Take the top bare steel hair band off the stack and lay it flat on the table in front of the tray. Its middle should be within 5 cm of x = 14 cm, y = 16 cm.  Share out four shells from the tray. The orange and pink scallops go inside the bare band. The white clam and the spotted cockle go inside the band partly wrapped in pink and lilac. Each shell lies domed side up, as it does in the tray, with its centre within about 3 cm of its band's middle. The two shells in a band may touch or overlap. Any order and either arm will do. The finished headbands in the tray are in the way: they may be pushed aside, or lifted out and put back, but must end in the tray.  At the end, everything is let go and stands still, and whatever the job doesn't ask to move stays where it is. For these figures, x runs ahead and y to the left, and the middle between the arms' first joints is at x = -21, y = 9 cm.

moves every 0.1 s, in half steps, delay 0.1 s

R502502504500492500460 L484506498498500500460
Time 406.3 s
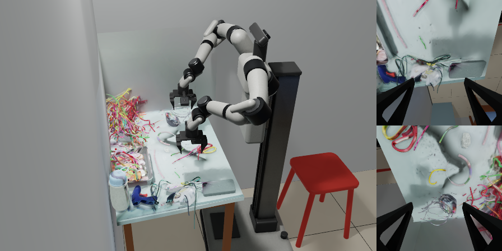C535 R490778693497600501401497490090e539691753 L502780603500600501599500510089e559693554

R503504508500484500460 L464510500496500500460
R508506521502468498460 L428520500492502499472
R512508534502456498465 L395524501488502501492
R511508543504452498481e542452505 L375528503486502502500
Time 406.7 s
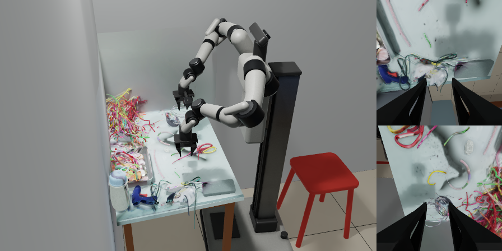C535 R491779693496600498406496466025e543688754 L490786601502600494599499511045e551698558

R513510546504450498495e538456500 L370528510486504500500
R504504541502446502500 L370530512488506501500
R502504538502442502500 L372528512488506501500
R509510543502442500500 L382526513488504501500
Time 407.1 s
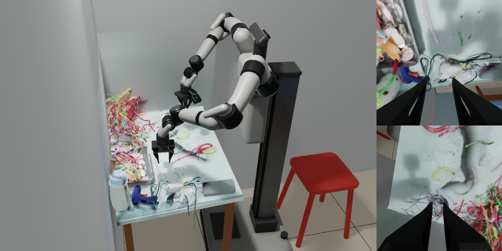C535 R494781700498600499428498431019e549682754 L465793598502599483599500511045e534707570

R511512543502440500500 L390526514490504499500
R511512543502440500500 L402526517492504499500
R512512541502440500500 L416530517492502497500
R510510539500440500500 L444540520494504497500
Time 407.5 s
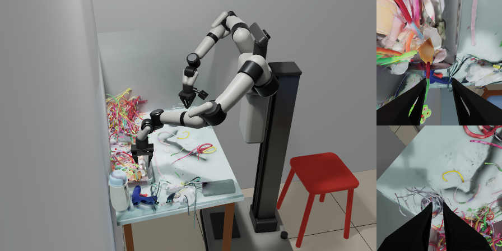C535 R498784708499600500466499406019e551681755 L443798597502597475599501511045e522714585

R512512538500438500500 L461546522
R510514537500438500500 L482540518
R512514534500438498500 L493528513
R511512531500440498500 L493510509
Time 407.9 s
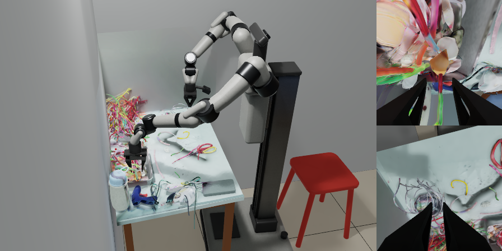C535 R500787717499600500512500401019e551682755 L439806599503596474600499509045e518718595

R511512525500442498500 L493502505
R510514521500448498500 L495498506
R510514517500450498500 L495498506
R511524511498468500500 L495498506
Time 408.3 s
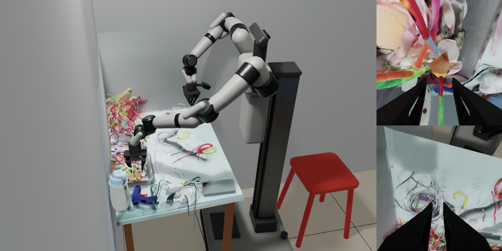C535 R502790723500600501549501413019e550683755 L439806599503596474600499509045e517719596

R513532509498486498500 L495498506
R511532507 L495498506
R507528507 L498500504
R502514500
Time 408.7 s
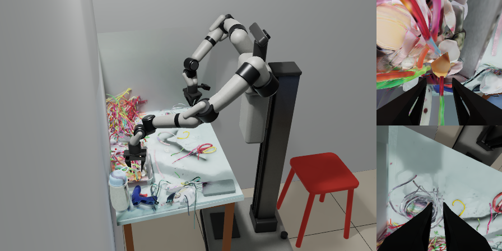C535 R503795725500600501555501416019e549686756 L438806599502596474600500509045e517719596

R502506496
hold
hold
hold
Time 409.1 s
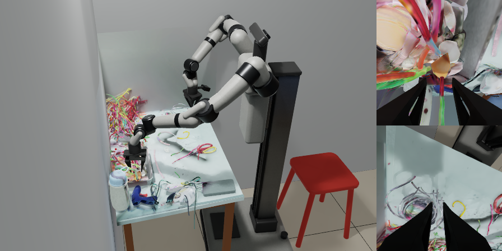C535 R503796725500600501555500416019e548686756 L438806599502597474600500509045e517719596

hold
R502506500
R504512502
R506524503500502500500
R506534503
R504532500
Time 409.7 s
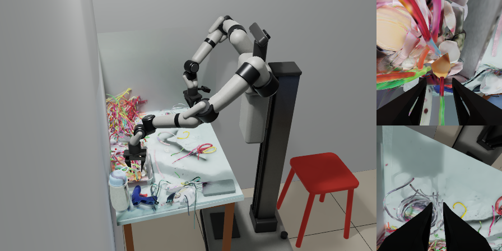C535 R504800725500600499554499416019e547688756 L438806599502597474600500509045e517719596

R502526500
R498516502
R498512504
R498506504
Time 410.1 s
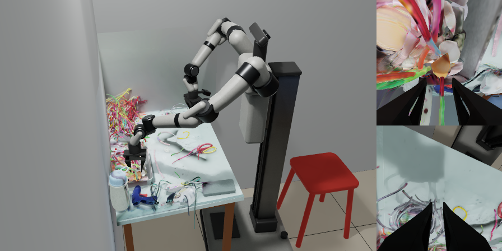C535 R504803724501600499554499416019e546690755 L438806599502597474600500509045e517719596

R498502502
hold
R498502504
hold
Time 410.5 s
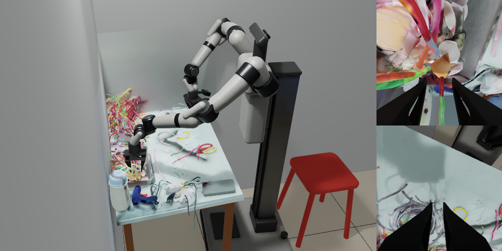C535 R504804725501600499554499416019e546690755 L438806599502597474600500509045e517719596

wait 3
R500500500500502500495
R500500500500502500495
R502500500500502500491
R502500500498500500492
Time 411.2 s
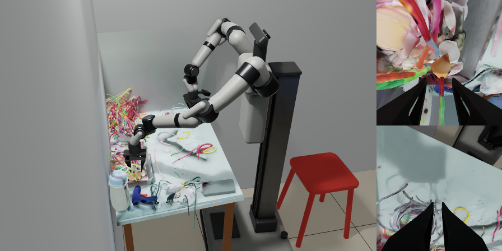C535 R504804725500600500554500416011e546691755 L438806599502597474600500509045e517719596

R502500500498500500494
R502500500500500500495
hold
hold
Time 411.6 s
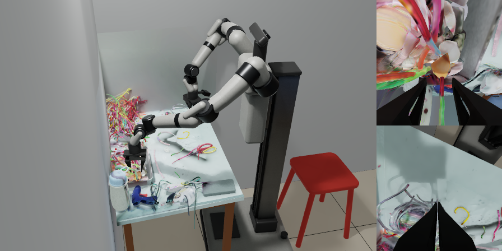C535 R504804725500600500554500416002e546690755 L438806599502597474600500509045e517719596

hold
hold
R500500500500500500505
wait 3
R500492500
R500484500
R500474500
R500468502
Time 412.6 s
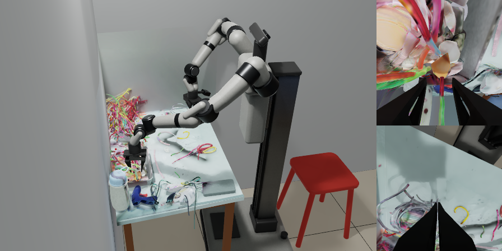C535 R504802724499600500554500416002e546689755 L438806599502597474600500509045e517719596

R498454486500504500500
R497442468
R489458434502514502500
R485480416502526502500
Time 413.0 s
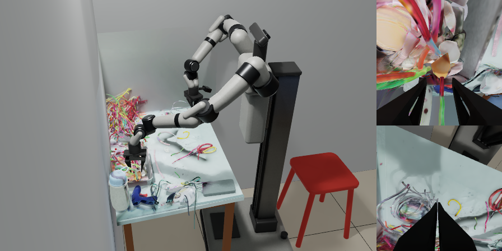C535 R505794718501600500548500412002e546687755 L438806599502597474600500509045e517719596

R484494386500530502500
R480494367498532502500
R481496359500534502500
R484498353500536502500
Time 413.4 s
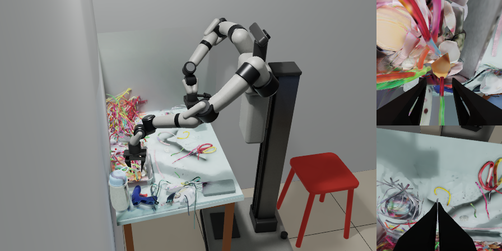C535 R501793694500600500523500403002e538692751 L438806599502597474600500509045e517719596

R490504348498536500500
R496512349498536498500
R494518350498538500500
R494522349498538500500
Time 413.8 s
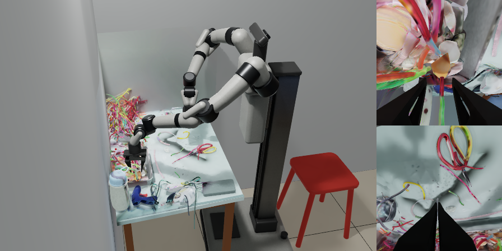C535 R499796665499600500494500400002e525705741 L438806599502597474600500509045e517719596

R492522350498538500500
R492520348498538498500
R495520347498536498500
R495518345496538500500
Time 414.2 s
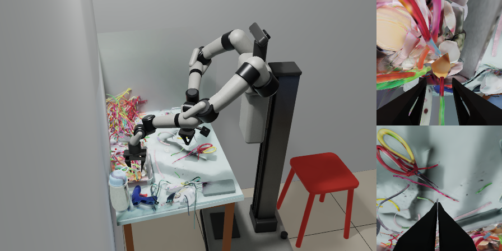C535 R496801637500600501464501407002e515722722 L438806599502597474600500509045e517719596

R495520361496534502500
R495522377498530500500e489540378
R497532417498518500500e496522411
R500536442
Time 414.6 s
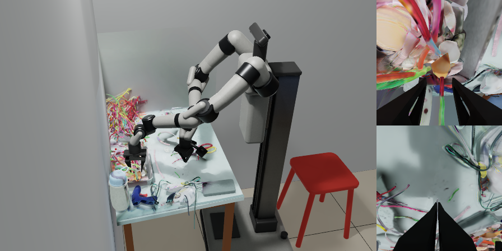C535 R494807614499600500444500417002e512733701 L438806599502597474600500509045e517719596

R505534468
R500526486
R499508490
R497500490
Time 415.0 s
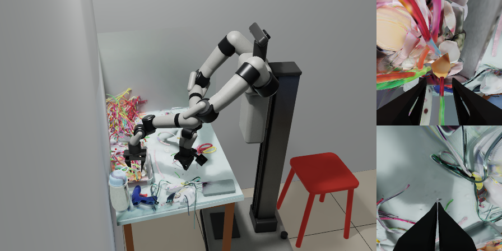C535 R495813611501600500444501417002e513735695 L438806599502597474600500509045e517719596

R497498494
R497498494
R497496494
R497496494
R496498496
R496498498
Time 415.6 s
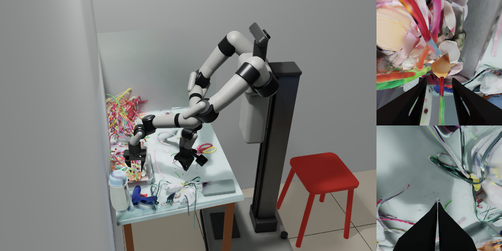C535 R495813610500600500445500417002e513736695 L438806599502597474600500509045e517719596

hold
hold
R500506498
R502510496500498500500
R506524497
